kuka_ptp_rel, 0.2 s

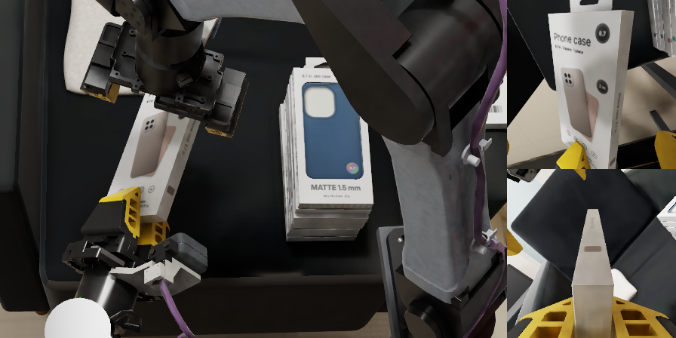R joints 126 188 133 54 57 45, -256 387 221, 37 93 -1, 66 -27 -70, 15. L joints 132 114 67 -42 0 64, -229 460 291, 0 1 -100, 93 -36 -1, 92. Camera -276 10 1229, 13 37 -92, 99 -9 10

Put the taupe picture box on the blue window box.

R: GRIP(0.0)
L: PTP_REL {A1 0.28, A2 1.71, A3 -0.70, A4 2.24, A5 0.00, A6 0.32}
L: GRIP(93.0)
